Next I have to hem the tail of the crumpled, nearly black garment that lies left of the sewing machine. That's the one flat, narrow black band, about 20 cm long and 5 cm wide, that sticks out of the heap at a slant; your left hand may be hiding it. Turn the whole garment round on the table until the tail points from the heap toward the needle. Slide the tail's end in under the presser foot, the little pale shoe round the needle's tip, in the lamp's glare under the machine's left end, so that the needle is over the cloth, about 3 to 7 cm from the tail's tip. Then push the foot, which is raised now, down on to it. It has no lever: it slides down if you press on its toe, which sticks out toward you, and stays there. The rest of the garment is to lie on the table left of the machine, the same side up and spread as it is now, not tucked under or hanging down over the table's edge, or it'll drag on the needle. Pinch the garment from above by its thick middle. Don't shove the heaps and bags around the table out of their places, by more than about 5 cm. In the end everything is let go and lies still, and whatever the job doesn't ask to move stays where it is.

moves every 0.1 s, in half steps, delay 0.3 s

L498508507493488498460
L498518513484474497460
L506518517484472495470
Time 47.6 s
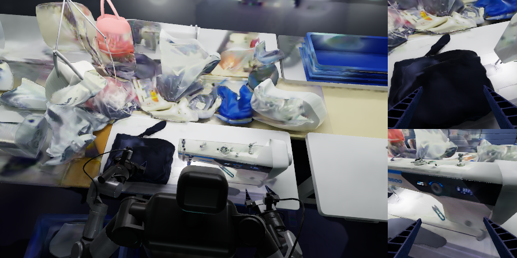C559 R578798345481527595598501519104e585736224 L423799382528558577594500466104e396774268

L508516516484474495489
L506518517484472495500
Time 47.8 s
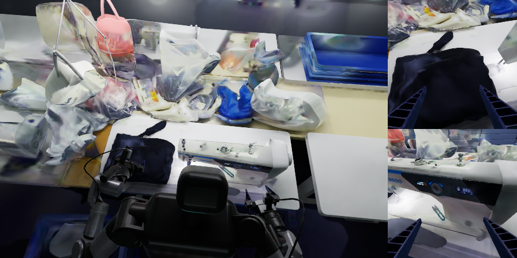C559 R578798345481527595598501519104e585736224 L422801383522561576596498473081e396775270

L505516520484472495500
L506518517484472495500
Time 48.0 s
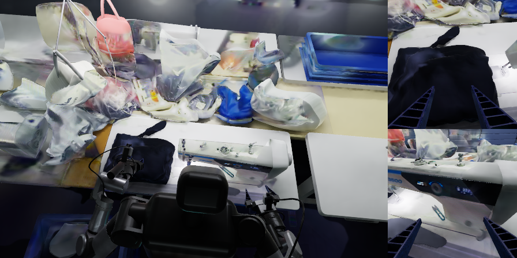C559 R578798345481527595598501519104e585736224 L422803385515566574599495484062e397778276

L502518518482472496500
L504520518481472494500
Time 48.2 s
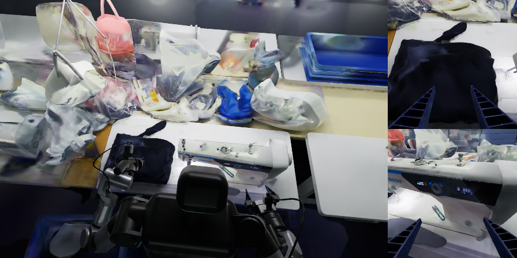C559 R578798345481527595598501519104e585736224 L422805386508570571600493496061e398781283

L502520518484472495500
L503522516482472496500e502492569
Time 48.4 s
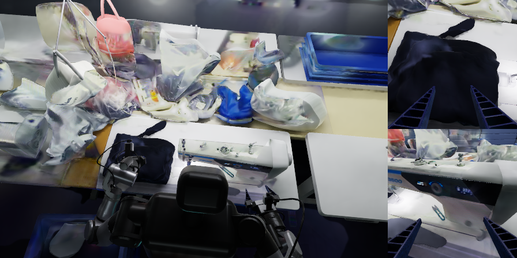C559 R578798345481527595598501519104e585736224 L422807388502575566599491507061e400783290

L503520516482472496500e495484567
L499510511489484499500
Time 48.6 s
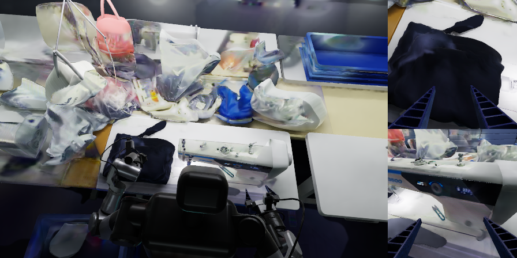C559 R578798345481527595598501519104e585736224 L422809390496579561598490519061e402784298

L501512508491486499500
L497516510489480498500e497484541
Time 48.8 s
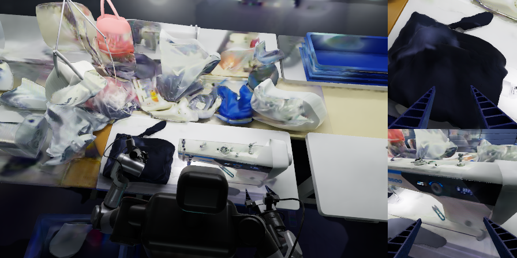C559 R578798345481527595598501519104e585736224 L422811391493582557596489527061e402784303

L501514510489482498500e489476542
L497510510489484499500
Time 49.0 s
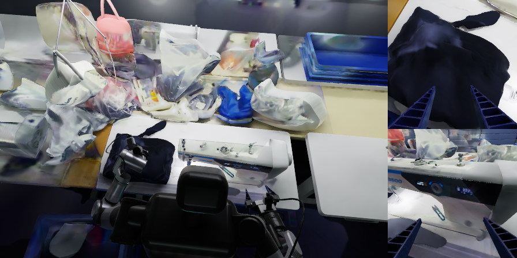C559 R578798345481527595598501519104e585736224 L422812392489585552593491536061e403782309

L499512509489484498500
L501512508489484498500e495480535
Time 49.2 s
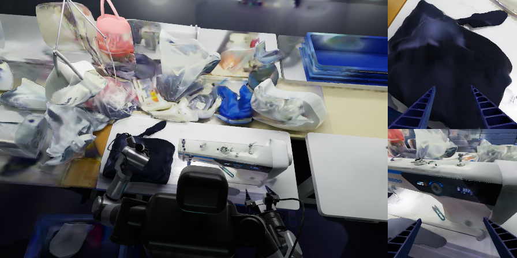C559 R578798345481527595598501519104e585736224 L422814393486587547590491543061e403781313

L500510506491486499500e485472530
L494508508494490500500
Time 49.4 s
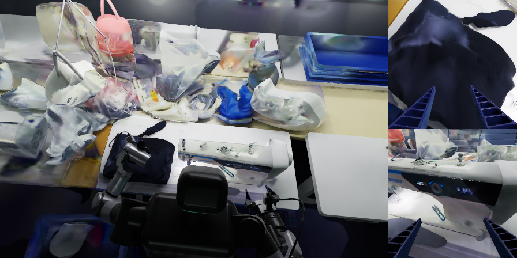C559 R578798345481527595598501519104e585736224 L422815394484589543587492548061e402779317

L498508507493490498500
L500508506493488498500e492478526
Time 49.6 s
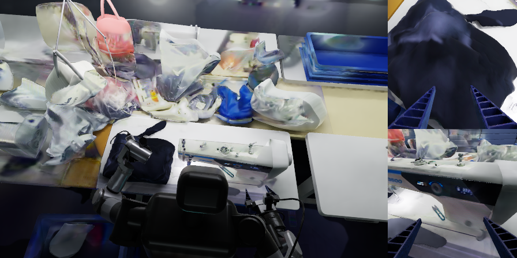C559 R578798345481527595598501519104e585736224 L422816394483591538584493554061e402778320

L498508505493488498500e489474525
L498508505494490500500
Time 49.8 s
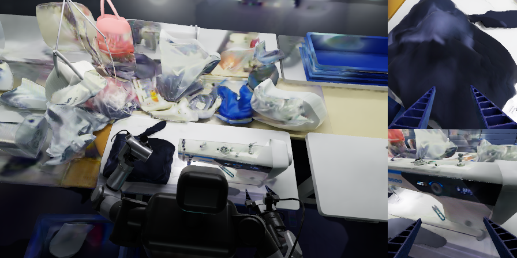C559 R578798345481527595598501519104e585736224 L422817395482592536582494557061e402776322

L499506504494492500500
L499506504493492498500e492476520
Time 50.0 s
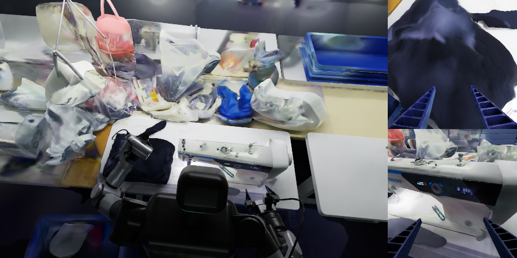C559 R578798345481527595598501519104e585736224 L422818396481593532579495561061e401774325

L500506506493490498500e487470523
L494506508494488500500
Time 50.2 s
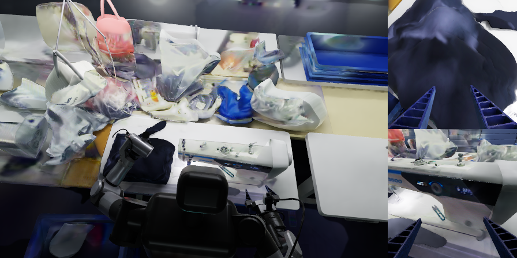C559 R578798345481527595598501519104e585736224 L421818396480593530577496563061e401772327

L500508506494490500500
L501508504493490498500e498478520
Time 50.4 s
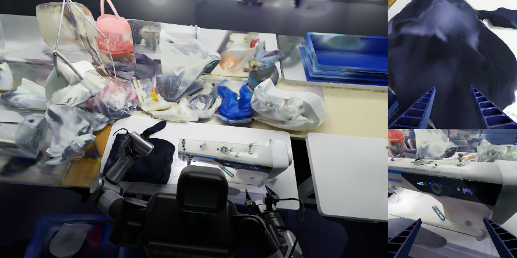C559 R578798345481527595598501519104e585736224 L422819396480594527575497566061e400770329

L501506504495490498500e489470518
L493502504
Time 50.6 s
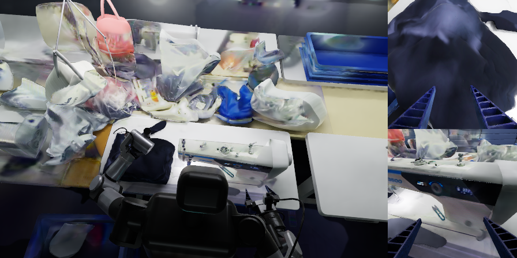C559 R578798345481527595598501519104e585736224 L421820397479595524572498569061e400768331

hold
hold
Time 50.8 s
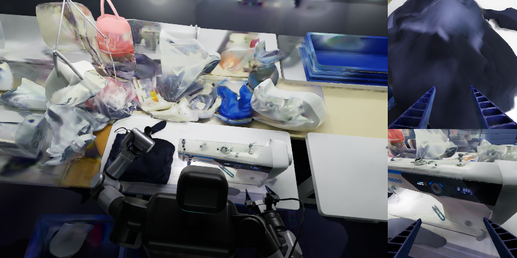C559 R578798345481527595598501519104e585736224 L422821398480596521570499572061e400766333

hold
hold
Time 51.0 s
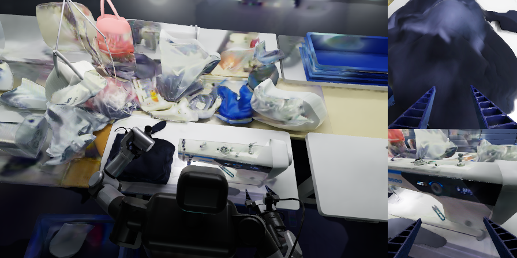C559 R578798345481527595598501519104e585736224 L421821398479596520569500573061e400765333

L500502500
L499506498
L499510498
L499510498e482472504
L499510498e477466508
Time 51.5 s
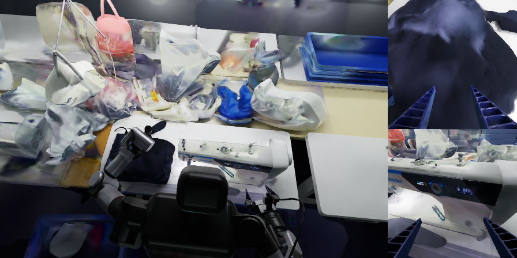C559 R578798345481527595598501519104e585736224 L421821398479596520569500573061e400765333

L494508500
L501512497
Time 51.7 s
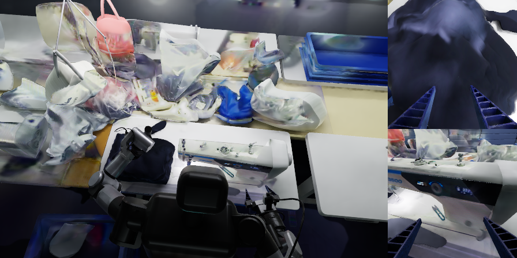C559 R578798345481527595598501519104e585736224 L422822398480596520569499573061e399764333

L499510498
L501510496e489478504
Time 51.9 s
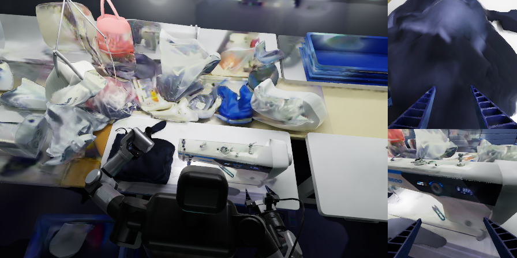C559 R578798345481527595598501519104e585736224 L421823398479596520569500573061e397761334

L501512497e487474506
L496508501
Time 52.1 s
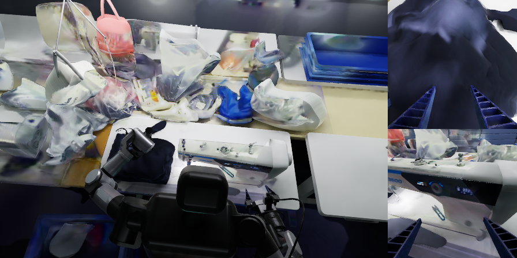C559 R578798345481527595598501519104e585736224 L421824398479596520569500573061e396761334

L499512498
L500500500
